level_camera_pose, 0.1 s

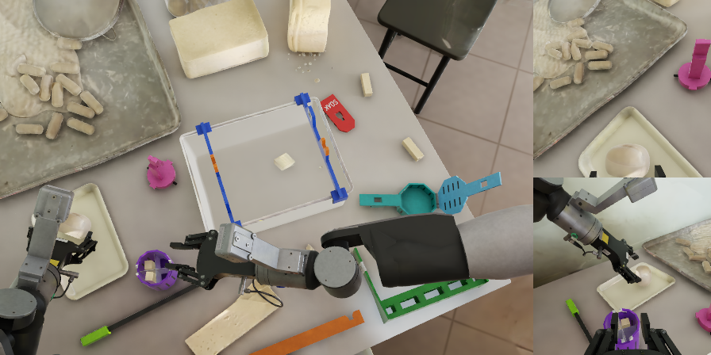R -141 831 157, -95 28 14, 16 8 98, 25. L -350 902 211, -9 77 64, 95 27 -19, 70. Camera 968, 0 94 33, 100 0 0
R465708289405528514516508598025 L413726303491577564595527481070

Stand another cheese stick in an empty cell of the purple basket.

R471701294407534516520510597027 L413724302490575566596525486070
